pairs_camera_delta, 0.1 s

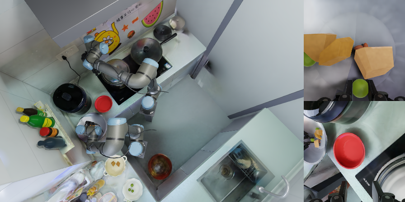R -478 -246 1347, -5 69 72, 10 -72 69, 40. L -585 317 1527, 0 27 96, 98 20 -6, 23. Camera 1582, 0 -27 -96

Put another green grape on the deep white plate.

R: position x=+0 y=+0 z=+0 rotation rx=+0.0 ry=+0.0 rz=+0.0 grip=+1 | L: position x=+1 y=-1 z=-9 rotation rx=-0.1 ry=+0.0 rz=-0.1 grip=-1
